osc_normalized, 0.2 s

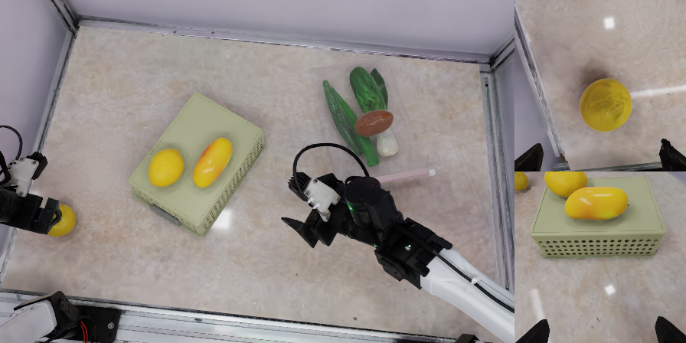R 270 -53 165, 35 72 -60, 90 -44 -1, 83. L 208 480 117, 13 -1 -99, -15 -99 -1, 94. Camera 71 20 920, 32 2 -95, 10 -100 1

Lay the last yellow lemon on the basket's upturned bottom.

[0.000, 0.000, 0.000, 0.000, 0.000, 0.000, -0.72, 0.000, 0.003, -0.013, 0.000, 0.000, 0.000, -0.99]
